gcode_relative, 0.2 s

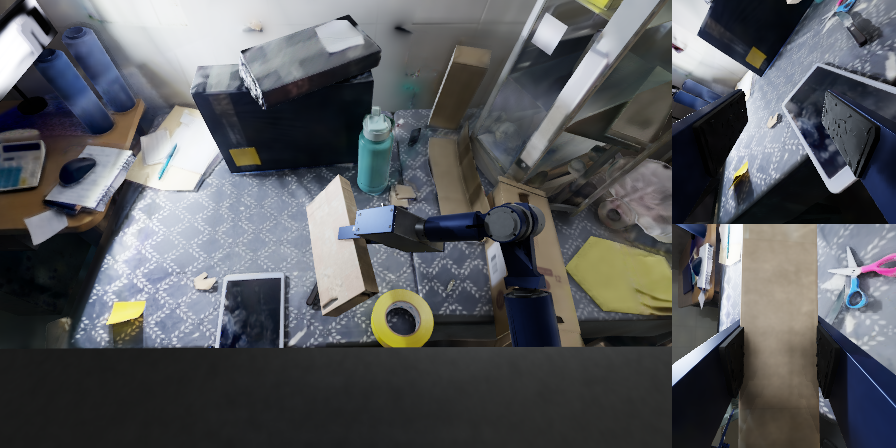R 457 -32 199, 33 66 -68, 11 -74 -66, 35. L 222 214 138, 95 -1 -32, -25 -64 -72, 57. Base. Head 0 57. Camera 120 2 776, 54 0 -84, 0 -100 0

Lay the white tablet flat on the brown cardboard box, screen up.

T1 G91 G1 X0.0 Y0.0 Z0.0 A0.0 B0.0 C0.0 S0.0
T2 G91 G1 X-11.1 Y0.9 Z-21.8 A8.6 B-3.4 C-1.6 S55.9
